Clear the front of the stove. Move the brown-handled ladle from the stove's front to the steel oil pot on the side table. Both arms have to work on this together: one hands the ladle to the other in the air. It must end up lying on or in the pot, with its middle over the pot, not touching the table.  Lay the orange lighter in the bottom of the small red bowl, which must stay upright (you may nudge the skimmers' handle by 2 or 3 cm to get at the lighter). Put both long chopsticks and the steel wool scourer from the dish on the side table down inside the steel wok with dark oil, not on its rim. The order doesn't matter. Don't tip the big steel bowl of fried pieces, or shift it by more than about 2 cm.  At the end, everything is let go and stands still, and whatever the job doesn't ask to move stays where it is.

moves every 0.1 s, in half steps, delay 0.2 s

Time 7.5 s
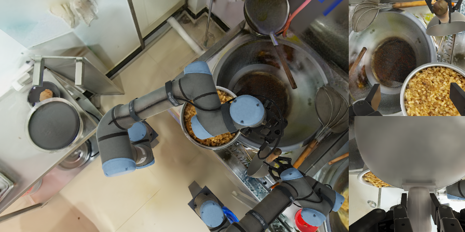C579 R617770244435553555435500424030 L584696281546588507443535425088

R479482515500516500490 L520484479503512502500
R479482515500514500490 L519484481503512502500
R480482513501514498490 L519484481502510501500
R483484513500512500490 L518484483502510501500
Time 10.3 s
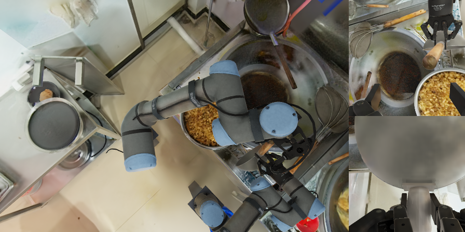C579 R605760252455553572415500447030 L596685269544590501425538446088

R497496501 L502498497
hold
hold
hold
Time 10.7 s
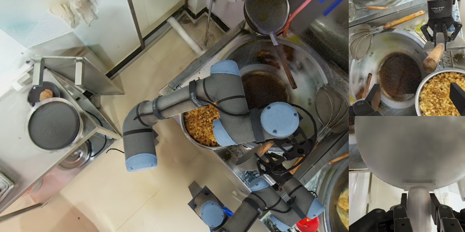C579 R605760253456553572415500448030 L596685269544590501424538447088

hold
L518532478503500511500
L550602430509498531500
L574662381518496547500
L562654381521496541500
L529582434513498520500
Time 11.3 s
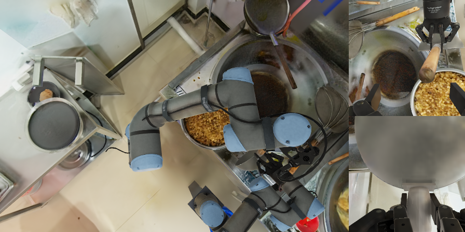C579 R605760253456553572415500448030 L602696262534594504421530447088

L506524483504500505500
hold
hold
hold
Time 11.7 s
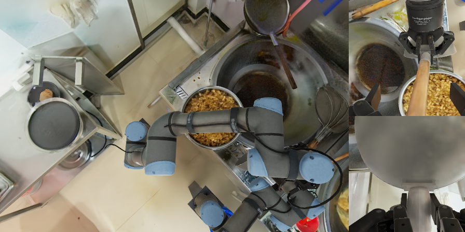C579 R605759253456553572415500448030 L607711250520597511417523449088

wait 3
L497570512510496522500
L479692534528492565500
L466734543535494580500
L473650528523498554500
L490544508507500516500
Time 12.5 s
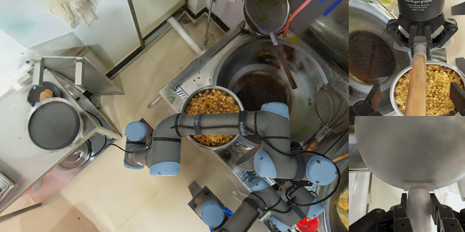C579 R605759253456553572415500448030 L605730254498598521415509448088

hold
hold
hold
hold
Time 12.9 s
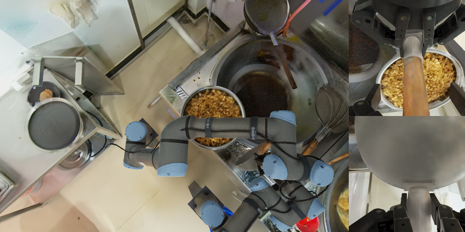C579 R605759253456553572415500448030 L603742256483595527415500448088

L500498500500500500460
L500498500500500500460
L500500500500500500460
L502502501500500500460
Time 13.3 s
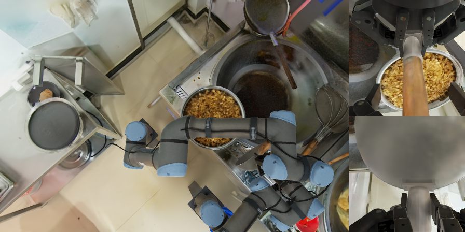C579 R605759253456553572415500448030 L603742256483595527415500448080

L502502501500500500460
L500498500500500500460
L500500500500500500467
L500500500500500500470
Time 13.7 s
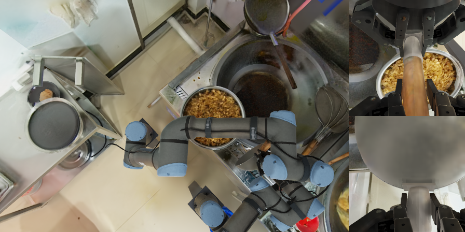C579 R605759253456553572415500448030 L603742256483595527415500448032

L500500500500500500470
L500500500500500500470
hold
R499500502500502500520
R499498502500502500520
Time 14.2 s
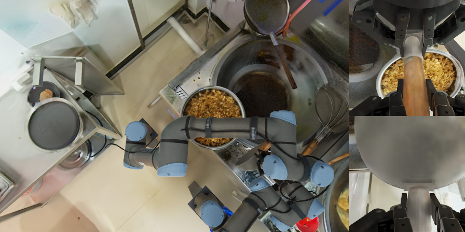C579 R605759253456553572415500448030 L603742256483595527415500448030

R500498500500500500530
R499502497500500500523
R505476491500500500510 L490484505
R509452485 L478468512497500498490
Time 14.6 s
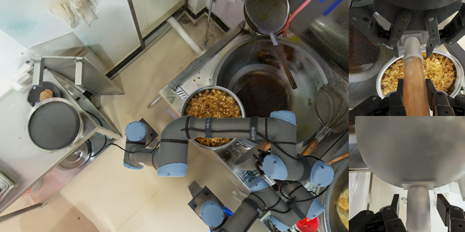C579 R604759253456553572415500448055 L603742256483595527415500448030

R517412473 L463442522488500493490
R520394468 L454428528483500489490
R522380464500500500482 L451420531476500485490
R522382464500500500482 L450420528474500484490
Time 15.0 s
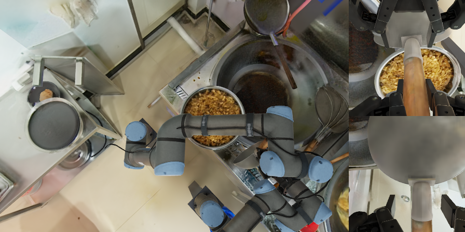C579 R606749250456553572415500448061 L599736258485596523415500448030

R520396468500500500465 L456430525474500484490
R518412471500500500481 L464440520478500486490
R509452485500500500483 L481468512487500490490
R504482493 L491484504494500494490
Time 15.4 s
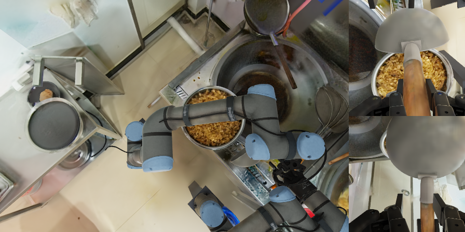C579 R610729244456553572415500448033 L590722263494599508415499448031

hold
hold
hold
hold
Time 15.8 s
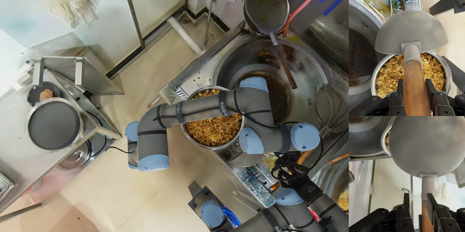C579 R611724242456553572415500448024 L588720264497600504415500448030

L499496509500498500490
L492492532500490500490
L484488568500480500490
L471484604498468499490
L456480632498458499490
L436476656498450499490
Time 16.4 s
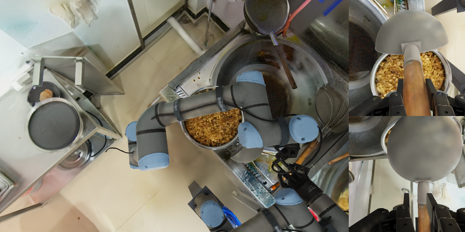C579 R611724242456553572415500448024 L587718272497600504419500441030

L416474669501442498490
L396472676501436498490
L376474675501430498490
L358474669498426499490
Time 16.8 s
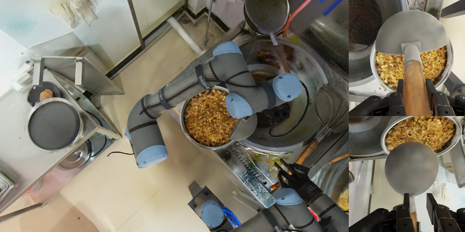C579 R611724242456553572415500448024 L574713300497600502442500418030

L341478654498422499490
L329480636499420497490
L322484613501420498490
L321488592501420498490
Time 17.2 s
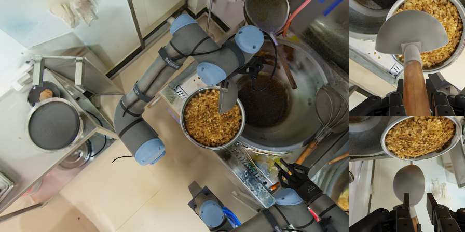C579 R611724242456553572415500448024 L548709330498600501486500401030

L327492567499420497490
L335498546499422497490
L347500527499426497490
L361502513500432500490
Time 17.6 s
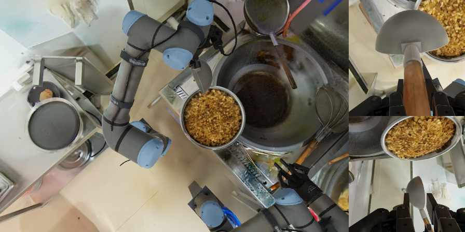C579 R611724242456553572415500448024 L516706346499600500536501407030

L377504501500438500490
L397508492500444500490
L415508490501452498490
L435508488501460498490
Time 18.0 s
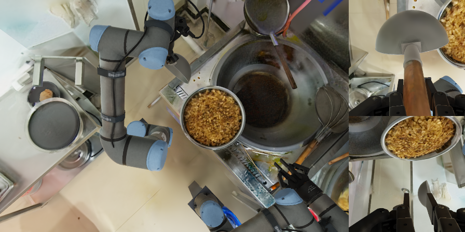C579 R611724242456553572415500448024 L491707348500600500571500430030

L452506489501470498490
L472504492498482499490
L489502498498492499490
hold
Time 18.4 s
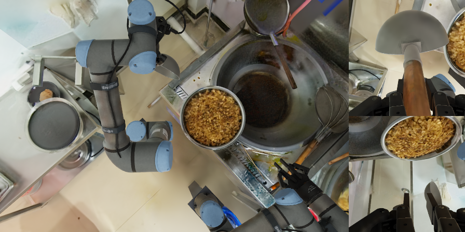C579 R611724242456553572415500448024 L479708346500600501586500449030

hold
hold
hold
L495500504502498501490
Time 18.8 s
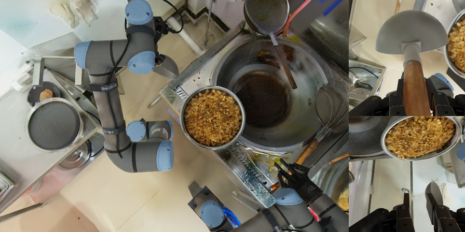C579 R611724242456553572415500448024 L479708346501600500587500451030

L483500513502488501490
L462500528502474501490
L438500544501458503490
L412498554502446504490
L389496558502434504490
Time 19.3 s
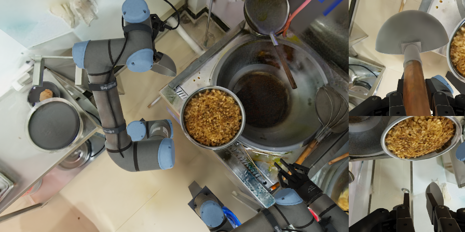C579 R611724242456553572415500448024 L475708349500600501592500460030

L366496556505424503490
L344496551505416503490
L323496539506410506490
L305496523504402505490
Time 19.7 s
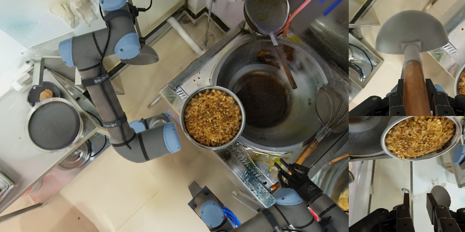C579 R611724242456553572415500448024 L454707359497600503600503501030

L292496501506398506490
L285496475506394506490
L282496450505396508490
L286496424503394507490
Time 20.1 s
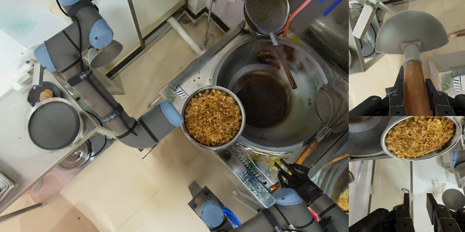C579 R611724242456553572415500448024 L419707363492600503580504559030

L293498400505396508490
L310498378505398508490
L328498363504404509490
L351498354503410507490
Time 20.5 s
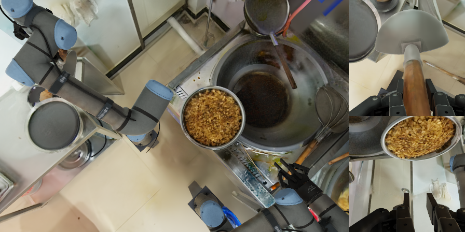C579 R611724242456553572415500448024 L380706349487599499526504596030

L372500353503418507490
L396500356503426507490
L418500370500438507490
L440498388501448506490
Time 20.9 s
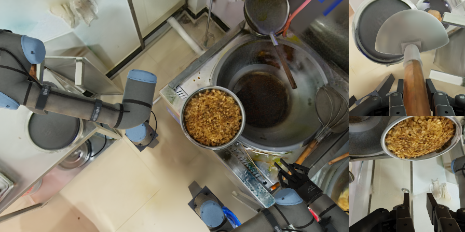C579 R611724242456553572415500448024 L354706323485599493470502596030

L458500415500462504490
L476500448501476503490
L490500478499490502490
L497502493
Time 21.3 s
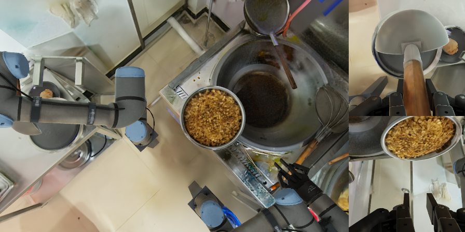C579 R611724242456553572415500448024 L343706304484598489443500582030

hold
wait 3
L497510501
L488536509494500501490
L478572520487498506490
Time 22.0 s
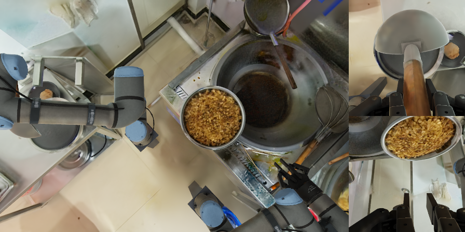C579 R611725242456553572415500448024 L342706302484598488440500580030

L476606532480496509490
L482630541479494515490
L492642547478494517490
L506644548480494521490
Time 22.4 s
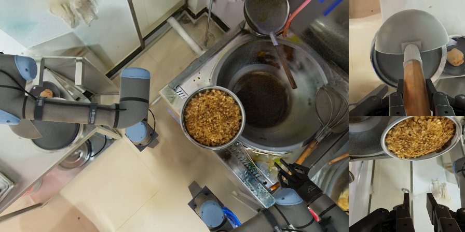C579 R611725242456553572415500448024 L338720306480596480439504579030

L516630543484494518490
L519606533488494516490
L516566519491496511490
L509528508496498507490
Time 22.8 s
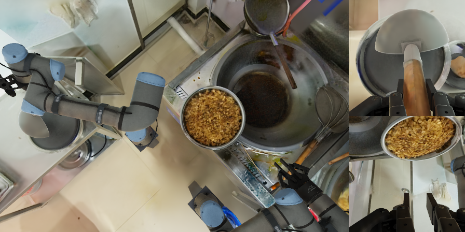C579 R611725242456553572415500448024 L339745315470590468435506576030

L503506502
hold
hold
hold
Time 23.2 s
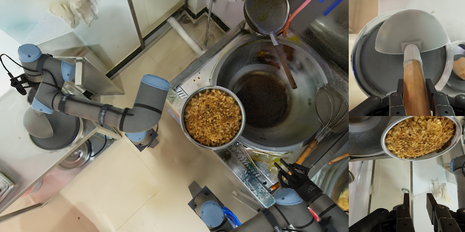C579 R611725242456553572415500448024 L341751316467588465434505575030

L502510501
L507540507498500503490
L520580513495500509490
L535614515492498514490
L549632512492498516490
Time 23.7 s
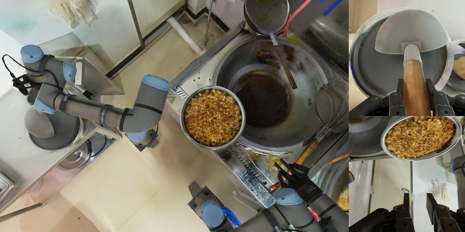C579 R611725242456553572415500448024 L342756317466587465434505575030

L559634508492498516490
L564622502495500516490
L560598497494498513490
L543562496496498510490
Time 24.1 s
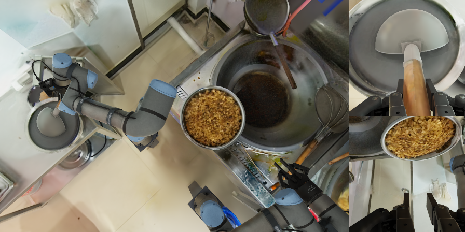C579 R611725242456553572415500448024 L350779319458582460433502574030

L518526497
L504504498
hold
hold
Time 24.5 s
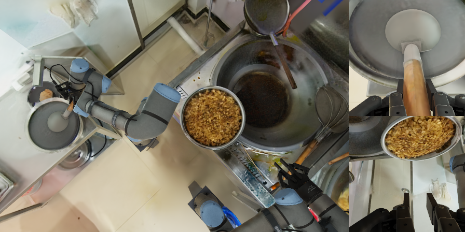C579 R611725242456553572415500448024 L357790319455579458432500574030

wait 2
L500500500500500500515
L500500500500500500515
L500500500500500500532
L500500500500500500528
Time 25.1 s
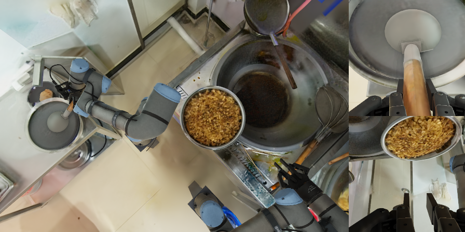C579 R611725242456553572415500448024 L357790319455579458432500574033

L500500500500500500529
L500500500500500500517
L500476500500500500516
L500452500500500500506
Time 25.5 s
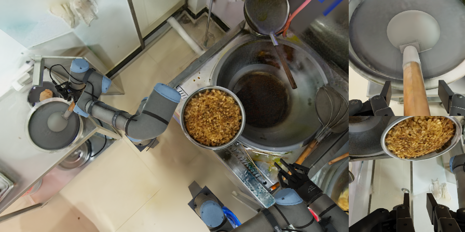C579 R611725242456553572415500448024 L357790319454579458432500574068

L494416501501504498511
L488400500502508497507
L470402503504520493508
L456418503505530489500
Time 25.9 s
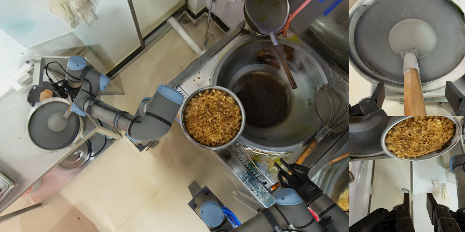C579 R611725242456553572415500448024 L357780319454579459433500575082

L444438503506538487500
L442446502507538485500
L442454502507538485500
L443452505505538484500
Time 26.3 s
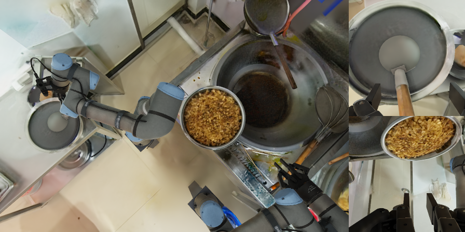C579 R611725242456553572415500448024 L349765319453583470449502586087

L444454503505538484500
L443454505507538485500
L444456503507536485500
L446454504506536487500
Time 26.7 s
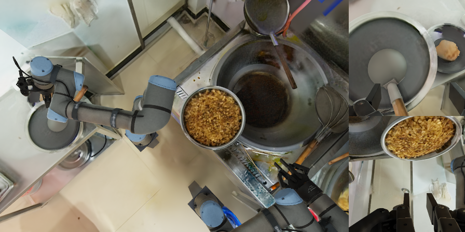C579 R611725242456553572415500448024 L338757320456588484471503596087

L454462502505530489500
L463470503504526490500
L480484502503514495500
L490492501501506498500
